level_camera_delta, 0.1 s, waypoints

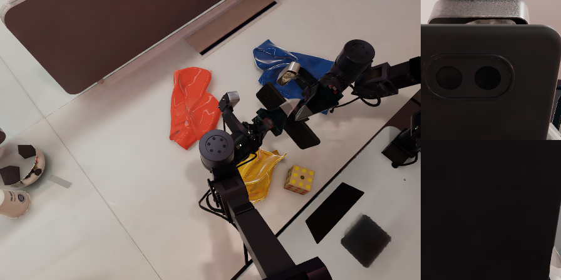R 177 526 254, -75 1 -66, -15 97 19, 76. L 150 519 269, 76 1 65, 17 -97 -18, 76. Camera 743, 0 93 37, 100 0 0

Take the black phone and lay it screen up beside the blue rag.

R500500500500500501460 L500500500500498500513
